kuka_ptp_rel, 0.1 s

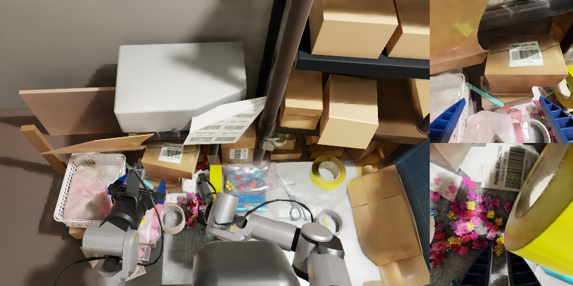R joints -53 -19 65 -80 152 -69 136, 410 8 27, 38 11 -92, 43 -90 7, 17. L joints -3 10 5 -139 -165 -80 -84, 436 216 255, 81 -13 -57, -18 -98 -3, 102. Camera 0 25 1307, 47 -2 -88, -2 -100 2

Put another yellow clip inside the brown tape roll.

R: PTP_REL {A1 0.01, A2 -0.03, A3 -0.02, A4 0.12, A5 -0.01, A6 0.16, A7 -0.09}
R: GRIP(15.3)
